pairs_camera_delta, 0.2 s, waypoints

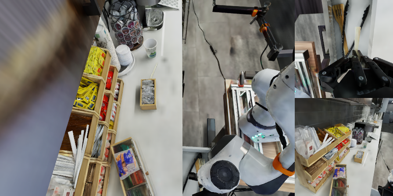R 233 346 744, 12 45 89, -98 -8 17, 8. Camera 932, -12 -45 -88

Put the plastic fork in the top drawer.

position x=+7 y=+54 z=+39 rotation rx=-0.5 ry=+0.0 rz=-0.7 grip=-8
